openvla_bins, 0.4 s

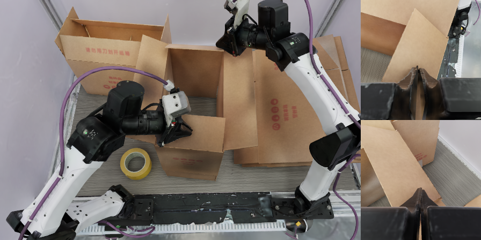R 122 -240 796, -71 -32 62, 62 -70 35, 0. L 20 25 664, 92 0 40, 22 83 -51, 0. Camera 963, -5 -47 -88

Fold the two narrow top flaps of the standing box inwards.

126 144 140 118 141 121 0 131 130 153 124 116 129 0
